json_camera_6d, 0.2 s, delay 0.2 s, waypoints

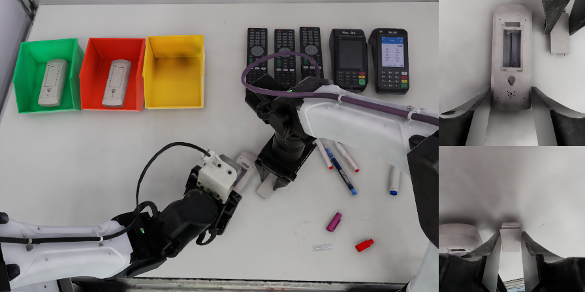R 109 68 721, 5 43 90, 79 54 -30, 24. L 2 103 706, 51 -38 77, 80 53 -27, 49. Camera 703, -4 -42 -91
{"right": {"position": [0.109, 0.068, 0.721], "rotation": [0.611, -0.728, 0.313, 0.791, 0.536, -0.296], "gripper": 0.024}, "left": {"position": [0.002, 0.103, 0.706], "rotation": [0.304, -0.758, -0.577, 0.803, 0.530, -0.274], "gripper": 0.049}}

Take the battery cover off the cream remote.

{"right": {"position": [0.109, 0.066, 0.720], "rotation": [0.610, -0.729, 0.310, 0.791, 0.537, -0.293], "gripper": 0.022}, "left": {"position": [0.000, 0.104, 0.708], "rotation": [0.318, -0.760, -0.567, 0.803, 0.534, -0.265], "gripper": 0.030}}
